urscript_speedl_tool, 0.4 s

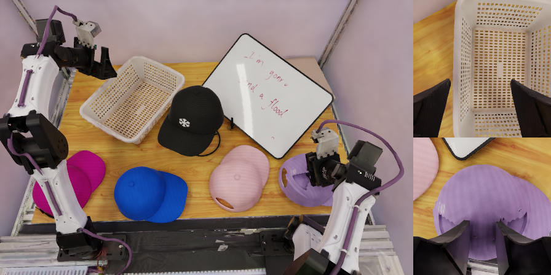R 328 734 286, -13 77 62, 96 -7 28, 29. L -361 640 631, 44 64 63, 86 -10 -50, 84. Camera 847, -1 87 49, 100 1 0

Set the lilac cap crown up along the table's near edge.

speedl(in_tool([-0.004, -0.001, 0.004, 0.00, 0.00, 0.00]), a=5) # right
rq_move(255) # right
speedl(in_tool([-0.005, -0.008, 0.005, 0.01, 0.01, 0.02]), a=5) # left
rq_move(2) # left
